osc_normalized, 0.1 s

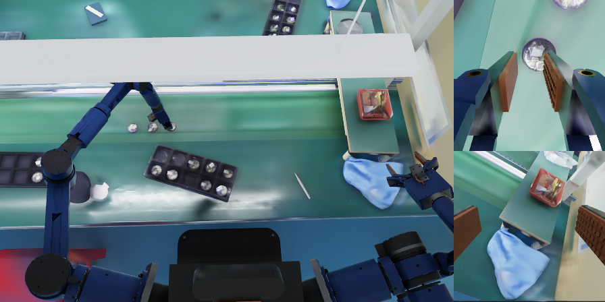R 324 -506 358, 80 3 -60, 30 -89 35, 75. L 612 240 59, 4 -10 -99, 92 40 0, 23. Camera -14 21 1295, 38 -1 -93, -2 -100 0

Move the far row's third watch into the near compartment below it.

[0.000, 0.000, 0.000, 0.000, 0.000, 0.000, -1.00, -0.122, -0.093, 0.000, 0.026, 0.011, -0.161, 0.34]
